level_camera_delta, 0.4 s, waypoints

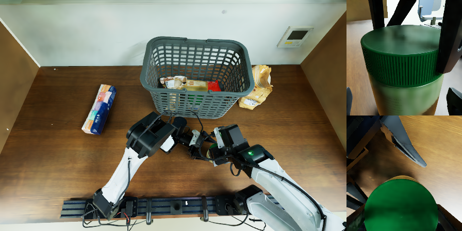R 199 722 220, -13 92 37, 95 0 32, 66. L 181 769 241, 90 6 -44, -44 -3 -90, 88. Camera 802, 1 88 48, 100 -2 0

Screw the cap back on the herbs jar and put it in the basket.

R500500500500500500484 L495495493501504498501
